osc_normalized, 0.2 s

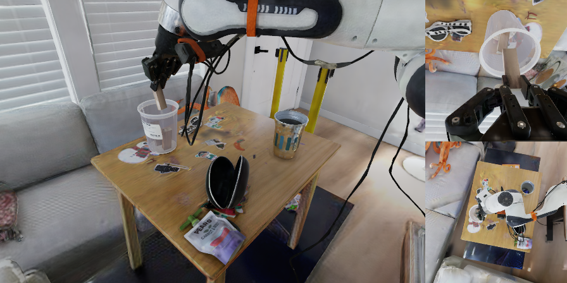R 831 133 204, 45 3 -89, 3 100 4, 25. Camera 335 586 436, 48 -70 -53, -82 -57 1

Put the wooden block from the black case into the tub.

[0.012, 0.008, -0.147, 0.026, 0.044, 0.003, 0.71]
